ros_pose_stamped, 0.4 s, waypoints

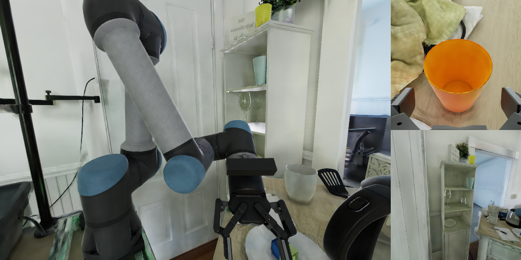R 205 -318 160, -47 -61 -64, -80 61 0, 85. Camera 7 -458 434, 51 84 -18, 85 -53 -4
pose: {position: {x: 0.2048, y: -0.3185, z: 0.1595}, orientation: {x: 0.402, y: -0.812, z: 0.187, w: 0.379}}
gripper: {position: 0.0847}

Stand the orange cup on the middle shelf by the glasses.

pose: {position: {x: 0.1928, y: -0.3337, z: 0.1429}, orientation: {x: 0.402, y: -0.812, z: 0.185, w: 0.380}}
gripper: {position: 0.0849}
